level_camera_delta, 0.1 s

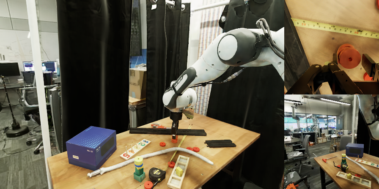R 196 487 867, 0 100 0, -34 0 -94, 42. Camera 531, 0 25 97, 100 1 0

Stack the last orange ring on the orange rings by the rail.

R500496500500500500518
